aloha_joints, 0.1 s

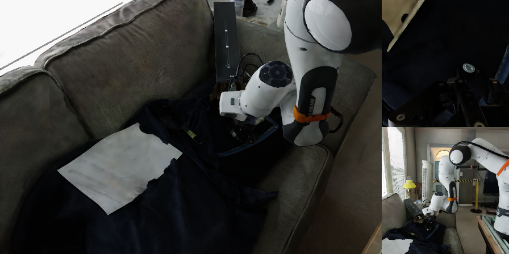R joints 0 54 -24 -120 -56 200 -39, 552 -150 84, 32 -13 -94, -94 7 -33, 20. Camera 213 398 818, 46 -48 -74, -72 -69 0
[0.003, 0.946, -0.410, -2.087, -0.977, 3.483, -0.680, 0.23]

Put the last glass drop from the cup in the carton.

[-0.001, 0.957, -0.405, -2.078, -0.963, 3.481, -0.695, 0.23]
